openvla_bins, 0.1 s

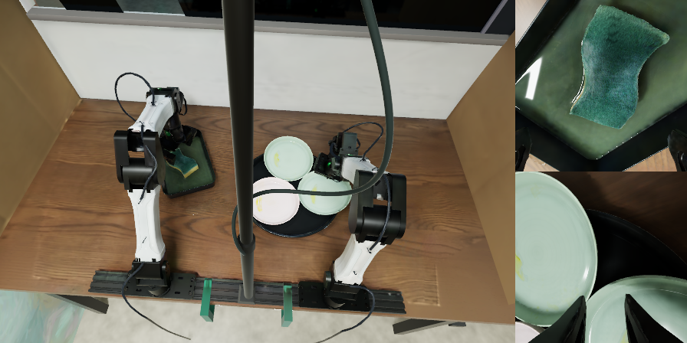R 219 -13 1040, -23 2 97, 91 35 21, 28. L -271 -66 1029, -3 59 81, 44 -72 54, 95. Camera 923, 2 -56 -83

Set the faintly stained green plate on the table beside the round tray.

128 129 128 128 128 128 75 128 128 128 128 128 128 254
